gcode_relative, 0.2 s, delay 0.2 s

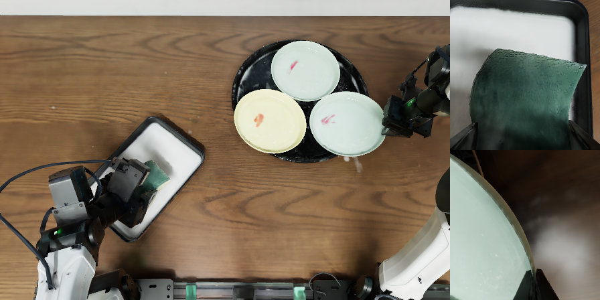R 371 -346 56, -3 14 -99, -35 -93 -12, 3. L 226 223 78, 56 -38 -74, -54 -84 3, 56. Camera 64 36 789, 33 1 -94, 1 -100 -1

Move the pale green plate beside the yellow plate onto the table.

T1 G91 G1 X0.0 Y0.0 Z0.0 A0.0 B0.0 C0.0 S0.0
T2 G91 G1 X8.5 Y-24.8 Z1.8 A-0.6 B0.1 C-0.8 S43.9
